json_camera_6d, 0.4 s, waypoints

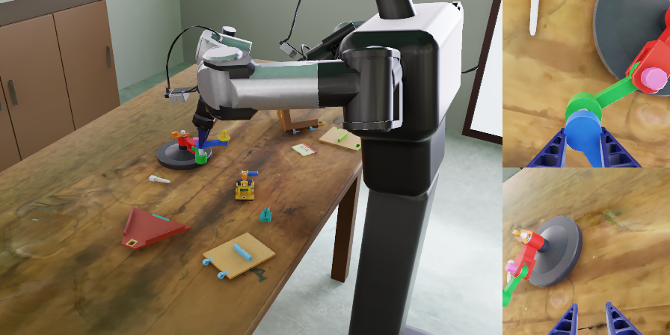R 49 -222 1590, -86 42 29, 35 8 93, 22. L -135 -68 1431, -29 77 56, 22 -52 83, 26. Camera 788, 0 -86 -51
{"right": {"position": [0.049, -0.222, 1.590], "rotation": [-0.368, -0.904, 0.216, 0.352, 0.080, 0.933], "gripper": 0.022}, "left": {"position": [-0.135, -0.068, 1.431], "rotation": [-0.933, -0.360, 0.017, 0.216, -0.522, 0.825], "gripper": 0.026}}

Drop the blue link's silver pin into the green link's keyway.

{"right": {"position": [0.049, -0.222, 1.590], "rotation": [-0.368, -0.905, 0.215, 0.351, 0.079, 0.933], "gripper": 0.022}, "left": {"position": [-0.135, -0.059, 1.436], "rotation": [-0.934, -0.358, 0.016, 0.214, -0.522, 0.826], "gripper": 0.000}}
